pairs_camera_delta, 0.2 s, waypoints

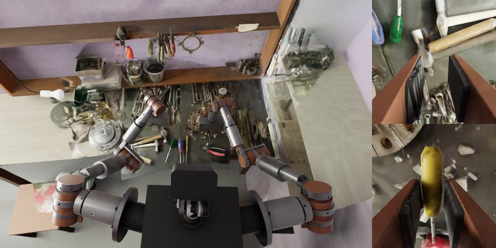R 146 48 1418, -1 49 87, 100 -3 3, 19. L -170 24 1321, 1 51 86, -100 -3 3, 21. Camera 1300, 0 -51 -86

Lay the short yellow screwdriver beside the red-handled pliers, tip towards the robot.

R: position x=-39 y=+30 z=-14 rotation rx=-0.4 ry=+1.5 rz=+2.0 grip=-19 | L: position x=+0 y=+0 z=+0 rotation rx=+0.0 ry=+0.1 rz=+0.1 grip=-1
